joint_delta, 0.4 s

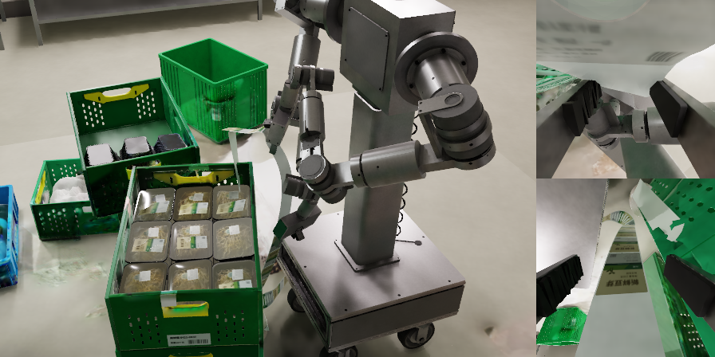R joints 123 -110 -143 -24 -6 82 -40, 226 -100 474, 20 -37 -91, 94 34 7, 76. L joints 30 106 -14 -85 -50 99 -71, 272 -91 891, 9 -30 -95, -60 -78 19, 44. Camera 869 1471 1905, -28 -77 -56, -94 34 0

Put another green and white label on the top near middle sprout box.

R489524485480482509509485 L500500500500500500500493
